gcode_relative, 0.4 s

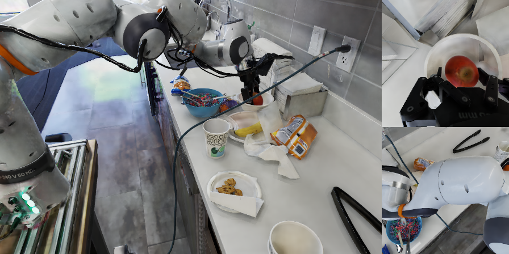R 768 338 41, 33 -6 -94, -66 -73 -18, 81. Camera 299 -532 564, 17 81 -56, 97 -23 -3

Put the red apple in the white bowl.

G91 G1 X-10.1 Y1.1 Z64.5 A0.0 B0.0 C0.0 S80.2
